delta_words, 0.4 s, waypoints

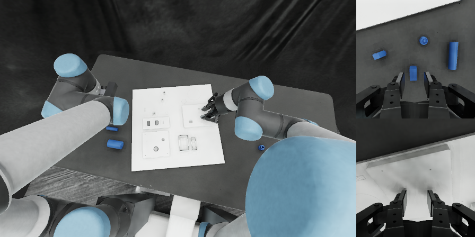R 117 716 316, -49 87 9, -18 0 -98, 30. L -308 700 328, 0 100 -1, -17 -1 -99, 29. Camera 758, 0 93 37, 100 0 0

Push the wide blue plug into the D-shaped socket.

R tipaway 0 open 1 L right 1 down 25 away 2 tipaway 0 open 1
